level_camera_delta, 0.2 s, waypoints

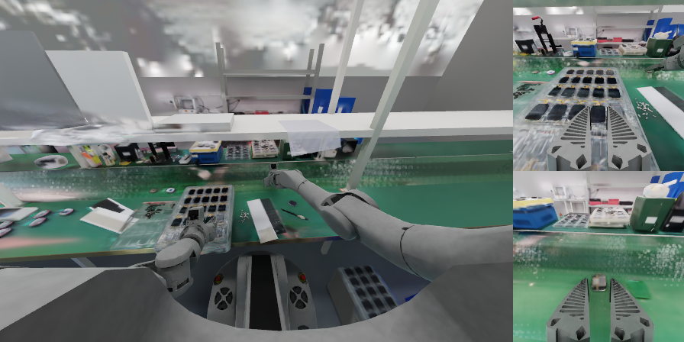R 77 573 811, -12 60 79, 99 0 15, 51. L -216 520 441, -11 53 84, 99 0 12, 37. Base. Camera 594, 0 52 86, 100 1 0

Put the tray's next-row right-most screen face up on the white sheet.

R500500500500500500501 L499500500500500500490 B500500500
